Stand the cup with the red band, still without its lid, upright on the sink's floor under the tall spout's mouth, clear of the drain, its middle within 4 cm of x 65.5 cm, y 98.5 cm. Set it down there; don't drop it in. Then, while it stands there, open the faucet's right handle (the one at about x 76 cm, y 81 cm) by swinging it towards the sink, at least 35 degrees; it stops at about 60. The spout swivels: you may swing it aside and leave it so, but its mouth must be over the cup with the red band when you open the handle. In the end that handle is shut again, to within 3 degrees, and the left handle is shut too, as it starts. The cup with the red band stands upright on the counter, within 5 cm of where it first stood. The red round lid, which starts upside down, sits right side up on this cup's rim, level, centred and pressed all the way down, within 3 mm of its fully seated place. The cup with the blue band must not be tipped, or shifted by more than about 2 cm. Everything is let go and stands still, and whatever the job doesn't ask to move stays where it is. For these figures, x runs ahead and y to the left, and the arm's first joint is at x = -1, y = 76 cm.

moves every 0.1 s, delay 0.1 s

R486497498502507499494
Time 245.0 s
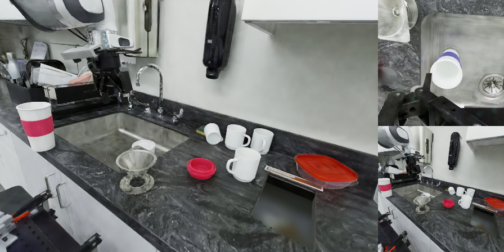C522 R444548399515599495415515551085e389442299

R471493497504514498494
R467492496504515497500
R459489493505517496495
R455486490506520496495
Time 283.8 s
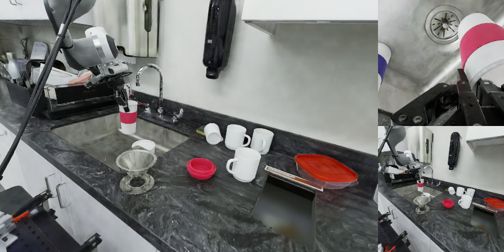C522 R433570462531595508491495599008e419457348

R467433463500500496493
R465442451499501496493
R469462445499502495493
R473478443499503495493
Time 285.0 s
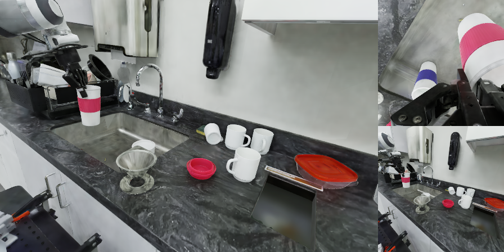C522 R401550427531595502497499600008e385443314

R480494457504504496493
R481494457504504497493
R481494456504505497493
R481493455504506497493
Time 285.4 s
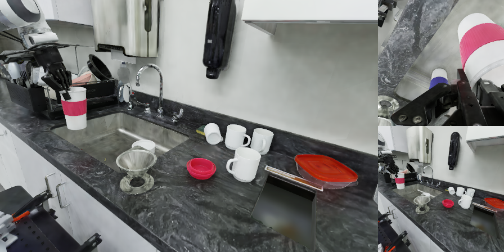C522 R391550416531595502499498600008e377444303

R481493455503506496493
R481495455503506497493
R481497456504507497493
R484499460504507497493
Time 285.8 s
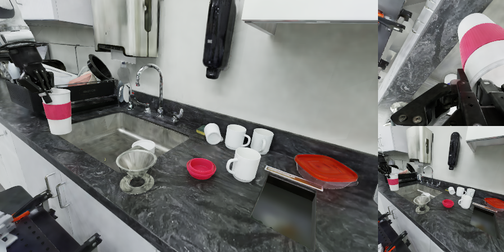C522 R383551404532595501502498600008e372447291

R491498470504506497493
R498505480503504497493
R502511489503504498493
R504515493502504498493
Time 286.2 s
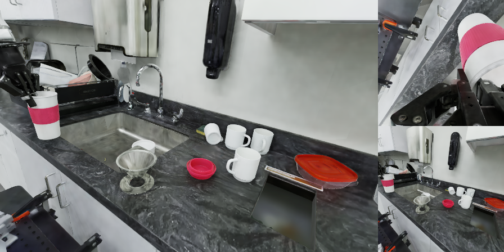C522 R379552396533594501504497600008e371449283

R503516497503503499493
R502514501504502499493
R501513503504502500493
R501512504504502500493
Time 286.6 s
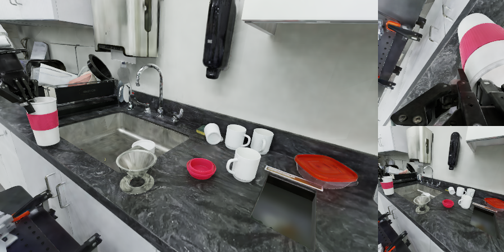C522 R379557394535594500505498600008e370449283

R501511504504502500493
R501511504503502500493
R501510504503503500493
R501507505503503500493
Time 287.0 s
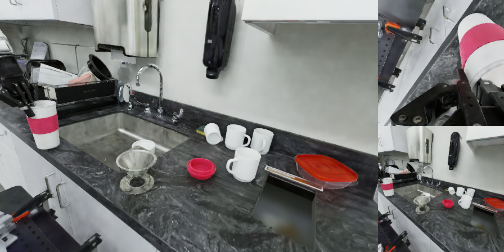C522 R379559393535594500505498600008e370449284

R501505506503502500493
R502504506503502500493
R502504506503502500493
R502504505503502500493
R502504505503502500493
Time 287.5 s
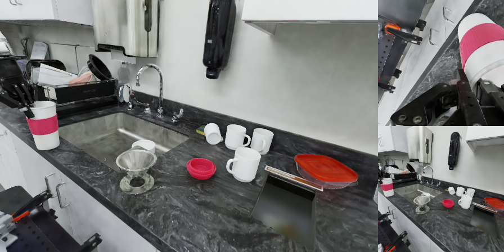C522 R378560393534594501505497600008e370449284

R503503504
R503503502
R502503501
R501502500
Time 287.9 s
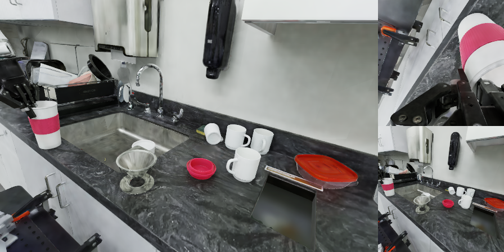C522 R379560395534594502507495600008e370449284

R501502499
R501502499
R501502499
R501502499
R501502499
R501502499
R501502499
R501502499
R501502499500500500530
R501502499500500500531
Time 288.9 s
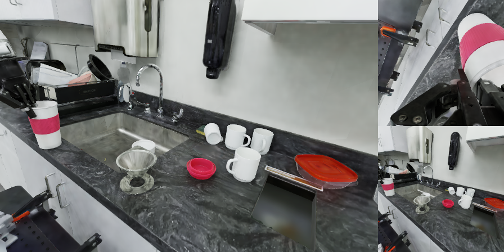C522 R379560395534594503507495600009e370449284

R501502499500500500529
R501500499499500500520
R500497500499500500512
R499497501
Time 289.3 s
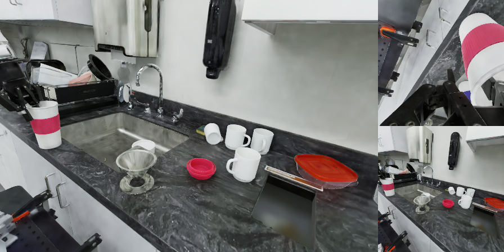C522 R379561394534594503507494600037e370449284

R499497501
R499497501
R499497501
R499497501
R500497500
R500498499
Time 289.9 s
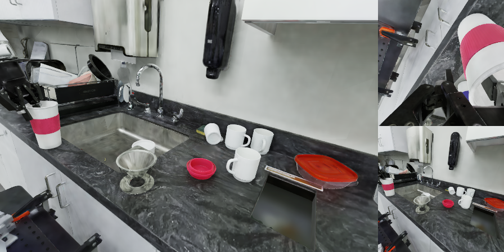C522 R379561395534594503507494600038e370449285

R501499498
R496485498
R491472498
R486459499
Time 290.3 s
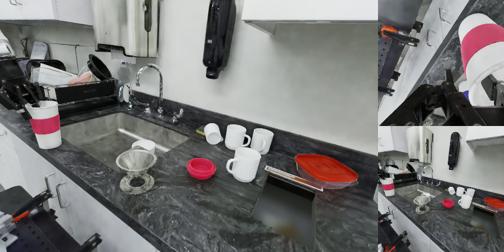C522 R378559395534594501508496600038e370449284

R483451498
R487463497
R492477496
R497490495
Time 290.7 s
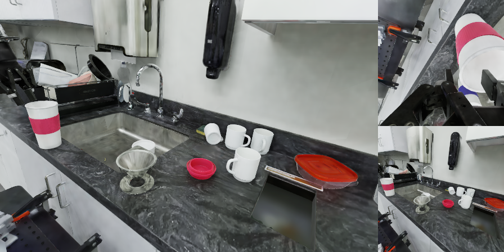C522 R374548395535594501509496600038e370450282

R499497494
R499499495
R499499496
R499500496
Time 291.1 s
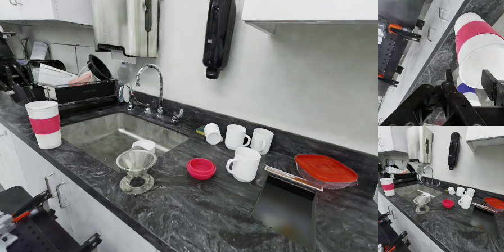C522 R374546395535594501508496600038e370450280

R499501496
R500502497
R500502498
hold
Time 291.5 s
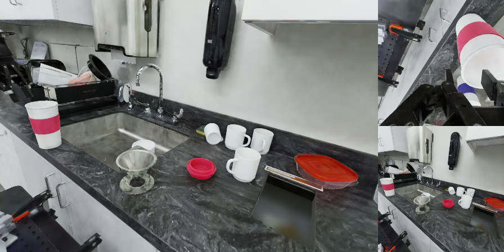C522 R374546394534594502507495600038e370451279

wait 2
R499500502
R499500502
R499500502
R499500502
R499500502
R499500502
R503499504e502498503
R513497509500503500500e507493511
R530493517499507499500e515487524
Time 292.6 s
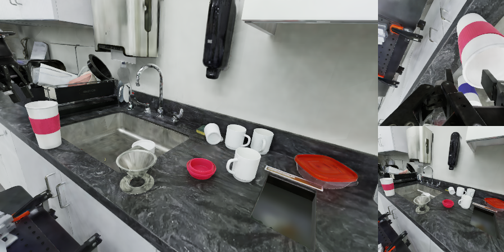C522 R374546394534594502508495600038e371450279

R553492526498511498500e526479541
R578495534496517497500e537473560
R601502537494522495500e548471577
R624513534491526493500e557474590
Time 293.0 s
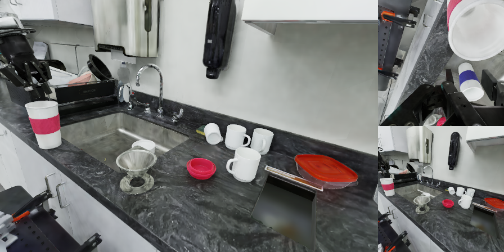C522 R395542400537593497520495598038e377447288

R644525525489529489500e563481598
R606524517490522491500e548489578
R615530506488522488500e549497578
R628532492487523483500e550505576
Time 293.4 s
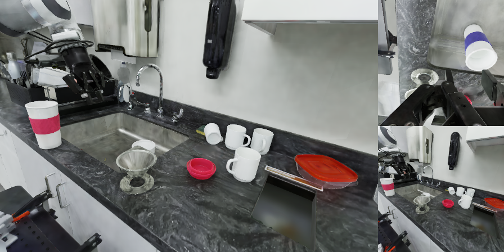C522 R432549404540589480542501591038e391442307

R601522491490518485500e538506558
R614526479488519482500e542512560
R620525467485518479500e542517560
R630524454483518475500e544521561
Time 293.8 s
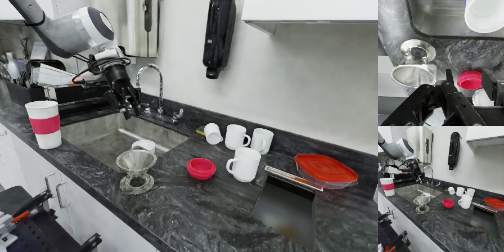C522 R467557396547579462559503581038e403444323

R595518467487513481500e533518548
R583515468488511482500e530520543
R568507473489508483500e523518536
R554501479490506485500e518515528
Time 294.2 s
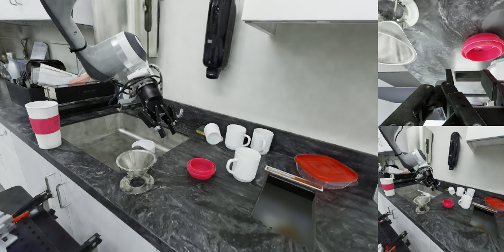C522 R493563383552567448569503572038e411447333

R536499488493503489500e512511520
R520497499496501492500
R511495504497500494500
R508494505498500495500
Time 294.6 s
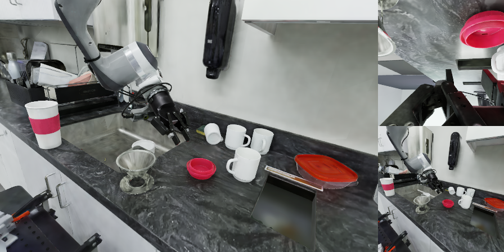C522 R502565378554561442572502569038e415450337

R507494504498500495500
R506495504498500495500
R505497503498500496500
R503499503499499497500
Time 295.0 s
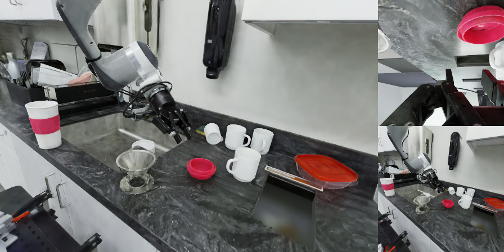C522 R504563379556558441572501569038e415450338

R501500502
hold
hold
hold
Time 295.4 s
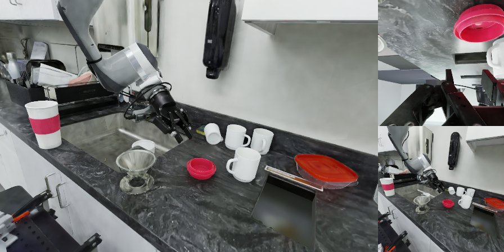C522 R504563379557557441572500570038e416451339

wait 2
R506512493
R512524488
R517536483
R519546480
R520551479
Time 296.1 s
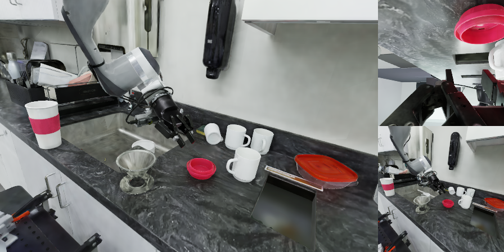C522 R508569376558556440572500569038e418453342

R517545482
R513538487
R510532491
R508529493
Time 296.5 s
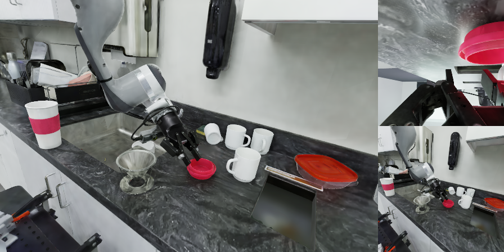C522 R512580371557555439572501569038e422457346

R508528494
R506522496
R505515498
R504510500
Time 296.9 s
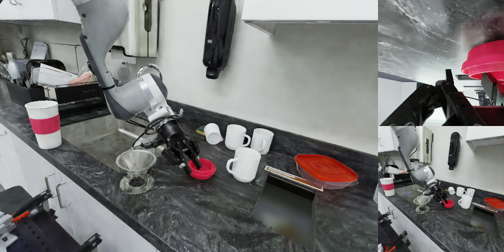C522 R513586369557555439572501569038e424459348

R504506501503500502500
R504505501503500502462
R504506501503500502462
R503505500502500501465
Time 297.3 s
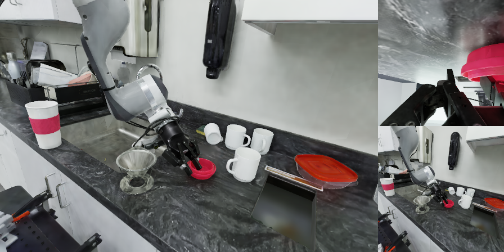C522 R513586370557556440572500569026e425459348

R501504500501500501474
R500503500500500501480
R500503500500500501481
R500503500500500501481
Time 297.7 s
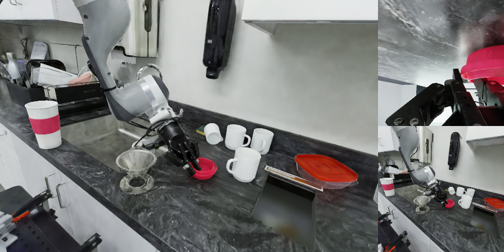C522 R514586369557557441572500569020e425459348

R500503500
R500503500
R500503500
R500503500
R499489501
R498474502
R497460505
R495448507
R496440517496497497490
R496436525492494492490
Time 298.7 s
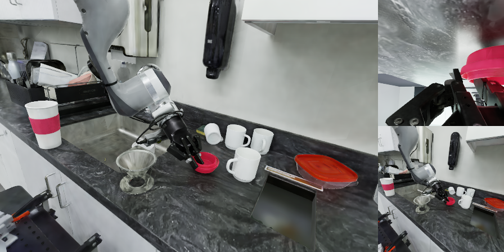C522 R516578373558558443571499571020e423457346

R497438536488490488490
R500441545485488485490
R500456532488491488490
R500470518491496492490
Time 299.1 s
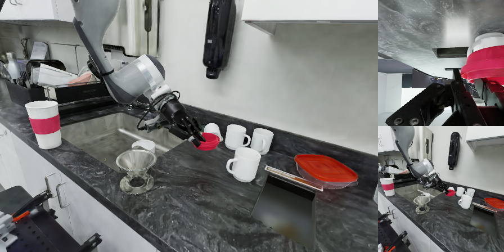C522 R516566383568548445564498577020e419455345

R500481505494499495490
R501485498495500496490
R500486498495500497490
R500485497496501497490
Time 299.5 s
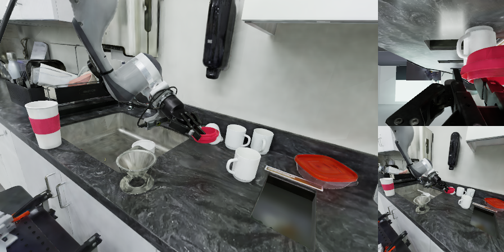C522 R517563387571544445561499579020e418456347

R499487499496501497490
R498491500
R497495500
R498498500
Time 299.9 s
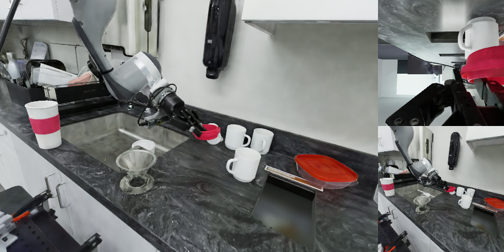C522 R517560386572540443562500579020e418456347

hold
hold
hold
R500500499484491513490
R500500499468481526490
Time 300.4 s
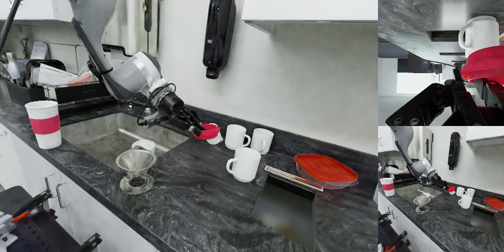C522 R517560386572540443560505580020e418456347

R500500499456475535490
R500500499451472540490
R500500498448471542490
R500500498447470543490
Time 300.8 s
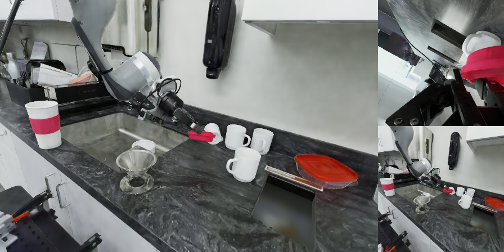C522 R516560386572540443526560575019e418456347

R501499498446469543490
R501499499446469543490
R500499499446469543490
R500499498446470543490
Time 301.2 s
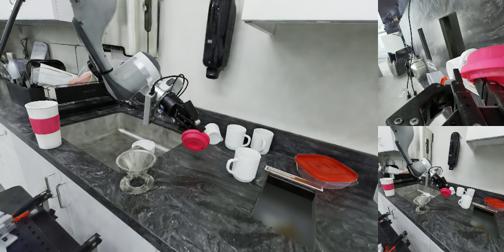C522 R517560386572540444473591530019e419456347

R500499498446470543490
R501498498446470543490
R501498499446470543490
R501499499447470543490
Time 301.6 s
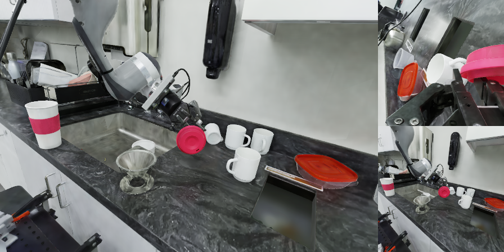C522 R516560386572540443438574474019e420456346

R501499499447470543490
R501499499447469543490
R509511503463479530490
R517523507479489517490
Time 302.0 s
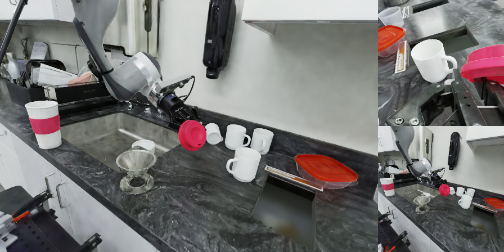C522 R517560386572540443435510424019e421457347

R524534511492496508490
R522533511497499504490
R522541513
R521545514
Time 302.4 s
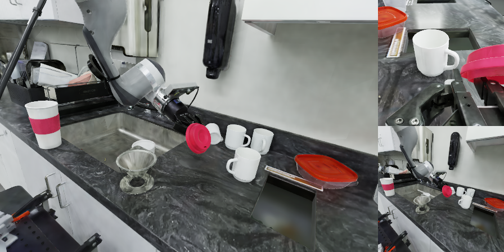C522 R521566387571539441437499422019e425461351

R519542514
R516544511503500500490
R513545509504500500490
R510539507505500499490
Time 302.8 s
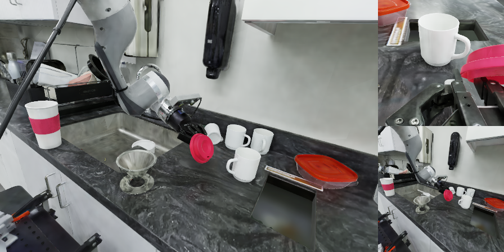C522 R524576389571539441437496422019e428467356

R508532506505500499490
R505522504505501499514
R504514502505501499500
R502509501505500499520
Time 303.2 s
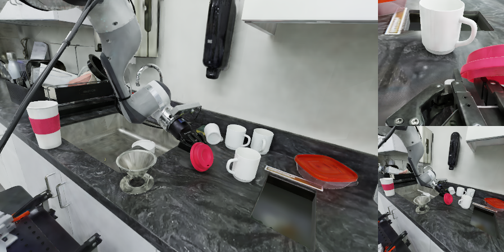C522 R525583390571538441437496422023e431472360

R501507499505500499513
R499510499506500501516
R496512500507500502511
R493517503510501505509
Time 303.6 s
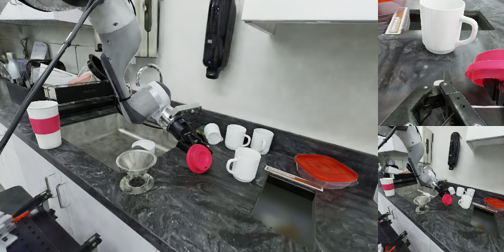C522 R525584390571539441438496422051e431472360

R489522504512501508500
R481520508511502508500
R474516512509502506500
R468510516507502505500
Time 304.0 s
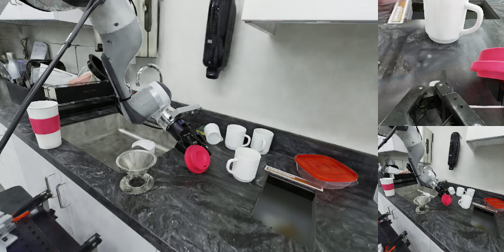C522 R523587393570545444438497421051e431472360

R465507519506502503500
R465504519505503502500
R466501519505503501500
R467500519504504500500
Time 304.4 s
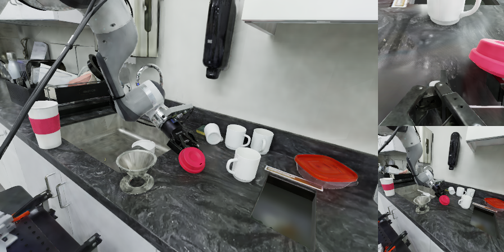C522 R514589400569548446440497420051e429472361

R467500519504504500500
R476483511508505506500
R485467505513505512500
R495465496517508515500
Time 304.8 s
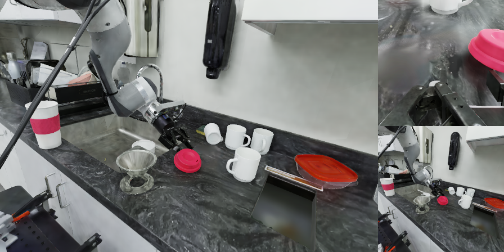C522 R507588405568551447439498420051e427471361

R500470490520509516500
R498484487522512515500
R494497487522514514500
R491505490522516513533
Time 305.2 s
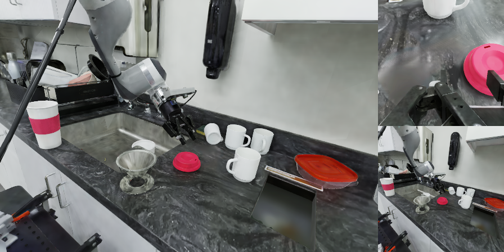C522 R509578404556566450432502427051e427463352

R491507493522517512533
R492507494522517511530
R493506495522517511522
R494505495522517511513
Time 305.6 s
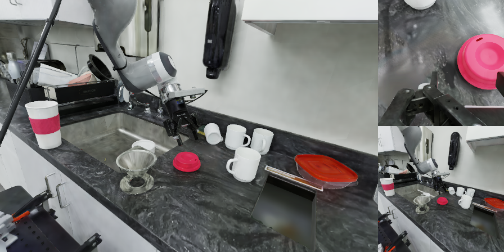C522 R509579402540580455421506439076e429460347

R495505494522517510500
R495504494522518510500
R495504494522518510500
R496503495522518510500
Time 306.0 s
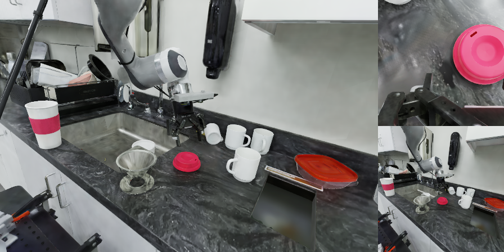C522 R509581400525590465411507454084e431458342

R497503495522518509500
R497503495522518509500
R497502495522518509500
R497502495522519509500
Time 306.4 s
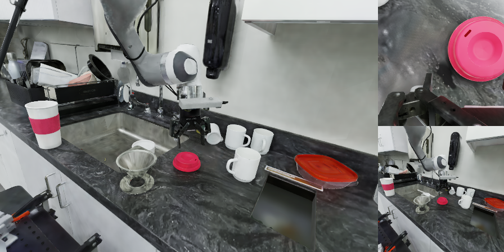C522 R510583398508598482404503473084e434457336

R499501494522519508500
R499499496516514505500
R498497497511509502500
R497496500507506500500
